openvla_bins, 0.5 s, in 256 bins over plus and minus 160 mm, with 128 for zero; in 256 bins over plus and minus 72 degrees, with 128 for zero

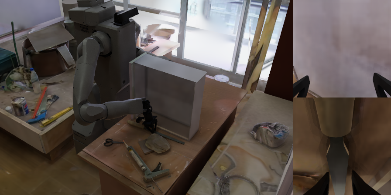R 47 228 1937, 30 87 39, 49 -49 72, 31. L 166 -112 2002, -10 60 -80, -99 -6 8, 89. Camera 1299, 0 -83 -56

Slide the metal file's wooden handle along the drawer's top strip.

126 88 99 129 128 127 228 128 128 128 128 128 128 255
